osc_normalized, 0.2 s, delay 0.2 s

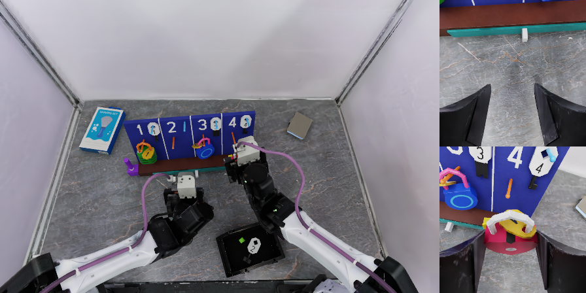R 383 -107 172, 92 19 -34, 25 -96 14, 66. L 283 67 91, 83 3 -55, 4 -100 0, 60. Camera 56 -23 877, 47 -2 -88, -2 -100 1

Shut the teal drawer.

[0.048, 0.007, -0.050, -0.021, 0.023, -0.001, 0.43, -0.004, -0.005, -0.005, -0.005, 0.000, -0.009, -0.40]
